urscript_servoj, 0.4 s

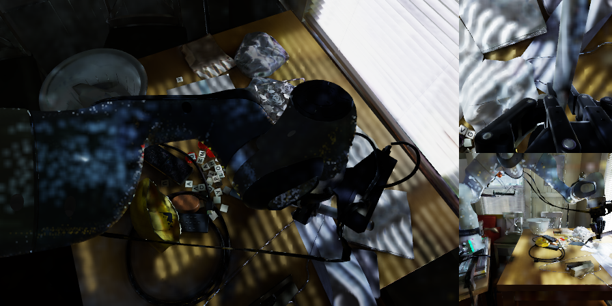R joints -20 47 -8 -76 -5 132 -118, 692 -365 134, 7 -21 -98, -99 -13 -5, 19. Camera 439 -352 749, 34 30 -89, 65 -76 -1
servoj([-0.3469, 0.8192, -0.1384, -1.3335, -0.0827, 2.3082, -2.0623])
rq_move(200)

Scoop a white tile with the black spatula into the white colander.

servoj([-0.2698, 0.8410, -0.2162, -1.4102, -0.1768, 2.4520, -1.9549])
rq_move(255)
